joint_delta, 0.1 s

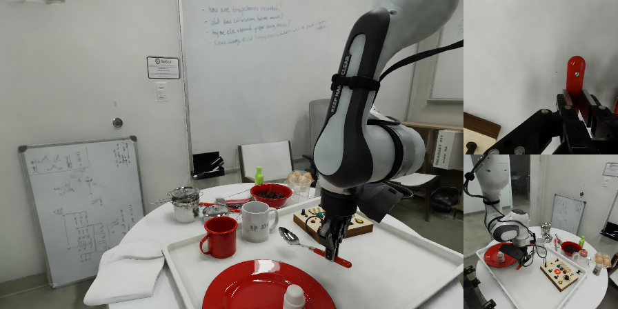R joints 8 41 1 -137 19 179 -25, 457 49 62, 2 2 -100, -26 97 1, 14. Camera 128 485 429, 85 -46 -24, -48 -88 -2

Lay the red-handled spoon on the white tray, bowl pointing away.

R499521514481553558565486
